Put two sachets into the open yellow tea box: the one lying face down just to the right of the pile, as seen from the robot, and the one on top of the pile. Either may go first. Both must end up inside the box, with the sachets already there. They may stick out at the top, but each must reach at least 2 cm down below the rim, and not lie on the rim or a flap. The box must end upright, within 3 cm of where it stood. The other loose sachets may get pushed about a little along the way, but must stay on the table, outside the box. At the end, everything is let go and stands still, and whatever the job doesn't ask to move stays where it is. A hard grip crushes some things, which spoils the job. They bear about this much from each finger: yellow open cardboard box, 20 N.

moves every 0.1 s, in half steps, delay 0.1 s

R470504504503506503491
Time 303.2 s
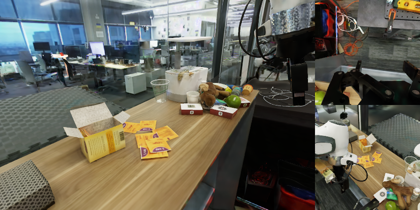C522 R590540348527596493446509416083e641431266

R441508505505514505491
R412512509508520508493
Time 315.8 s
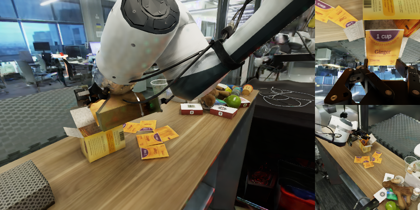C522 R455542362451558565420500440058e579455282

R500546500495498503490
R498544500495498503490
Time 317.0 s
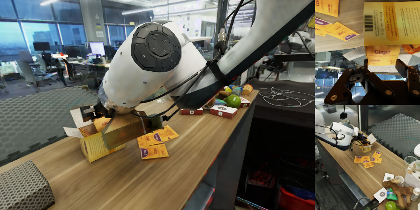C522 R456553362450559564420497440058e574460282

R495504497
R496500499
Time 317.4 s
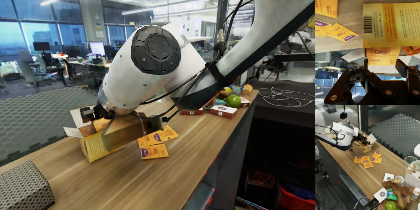C522 R455554362450559563420497440058e574461282

hold
hold
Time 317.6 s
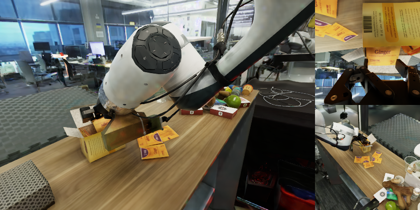C522 R455553362450559563420497439058e574461282

hold
hold
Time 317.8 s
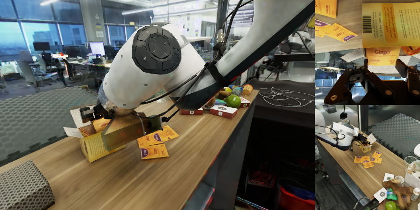C522 R455554362449559563421497439058e574461282

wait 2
R500500500500500500525
R500500500500500500525
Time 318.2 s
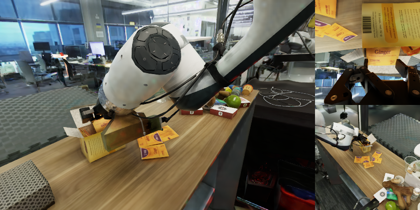C522 R455554362449559563421497439058e573461282

R500500500500500500525
R500500500500500500518
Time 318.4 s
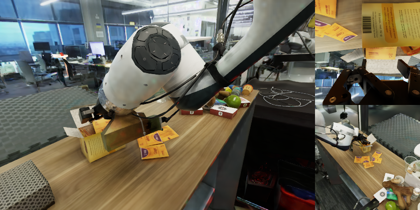C522 R455554362449559563421497439069e573461282

R500500500500500500510
hold
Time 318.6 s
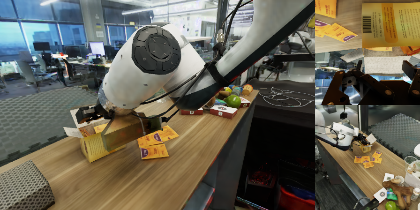C522 R455554362449559563421497439082e573461282

hold
hold
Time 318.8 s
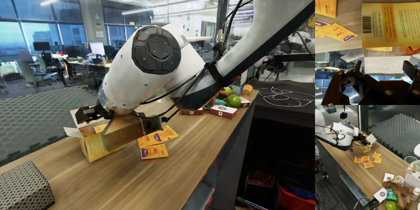C522 R455554362449559563421497439083e573461282

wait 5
R507482495489514502500
R514462493481528504500
R531448491475540503500
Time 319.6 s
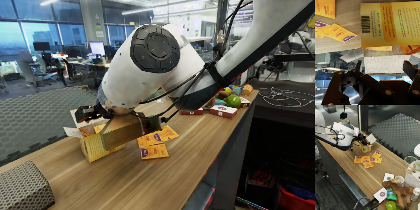C522 R454553362450560563419494442083e574461282

R548440486471544500500
R571448485468544497500
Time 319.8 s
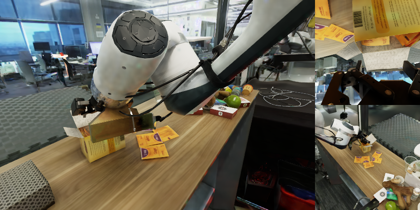C522 R454549362455562564414488451083e575460282

R589460485466544496500
R603478490464546496500
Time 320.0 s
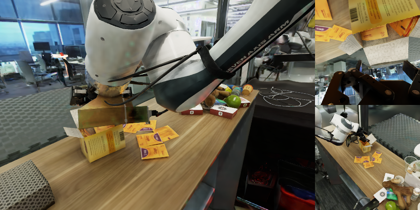C522 R456545363461565565409483462083e578457283

R608494492464546496500
R608508492462544496500
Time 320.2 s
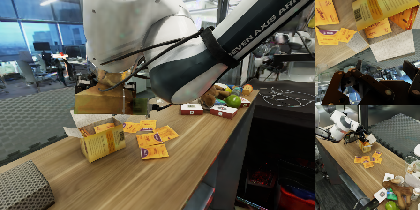C522 R461543364467570564406478475083e581454283

R607516491462544496500
R603520490462544496500
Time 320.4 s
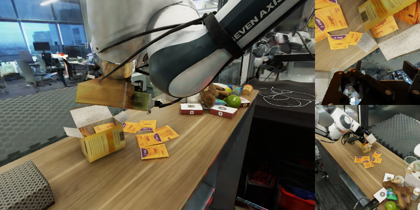C522 R466543365473574561404475488083e583452284

R599524489462544498500
R595526489462544498500
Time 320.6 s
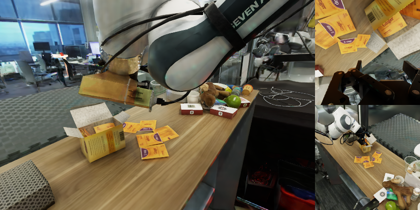C522 R472544367480579558403474501083e585451285

R593528488459546499500
R591530488459546499500
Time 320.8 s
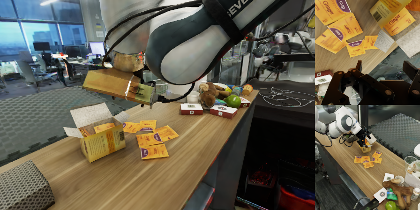C522 R477546369485583553405474514083e586450286

R589532485461546501500
R586532484461546501500
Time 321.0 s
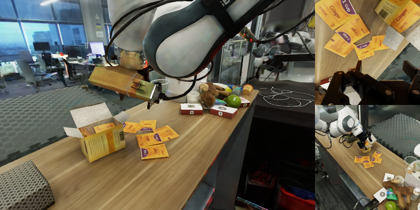C522 R482549370490587548407474527083e586450287

R584532484461546501500
R582534482459548501500
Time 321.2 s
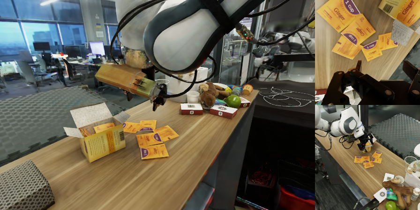C522 R487551372493591542412475540083e587450289

R578534481459548501500
R574534482458546503500
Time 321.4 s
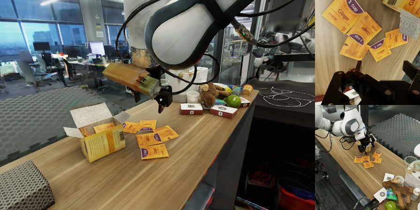C522 R492554373497594535418478552083e588450290

R568534482458546503500
R561534483460544503500
